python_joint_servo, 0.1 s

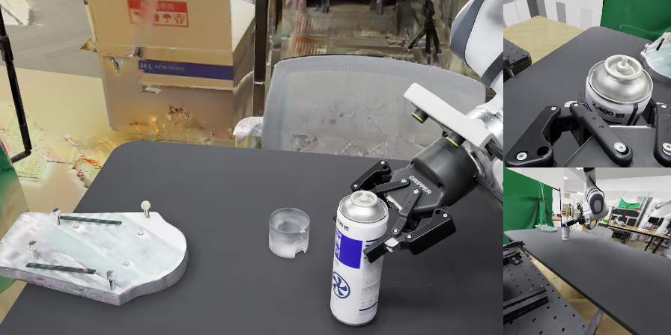R joints 4 41 0 -103 49 93 28, 472 227 129, -55 71 -44, 79 61 0, 61. Camera -153 218 617, 82 18 -54, 22 -98 0
arm.servo_j([0.064, 0.718, -0.002, -1.791, 0.853, 1.617, 0.496])
arm.gripper.move(0.061)

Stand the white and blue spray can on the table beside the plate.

arm.servo_j([0.062, 0.748, 0.004, -1.739, 0.850, 1.597, 0.505])
arm.gripper.move(0.021)
